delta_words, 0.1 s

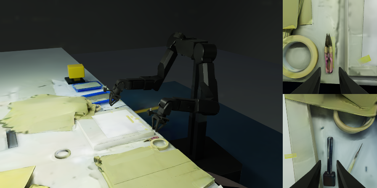R -229 756 1854, -44 89 -15, -31 0 95, 28. L 85 754 1444, -39 90 -22, -48 1 88, 32. Camera 819, 0 34 94, 100 0 0

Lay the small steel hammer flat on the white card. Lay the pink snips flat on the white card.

R left 1 down 1 tipaway 0 open 1 L down 2 near 1 tipaway 0 open 1
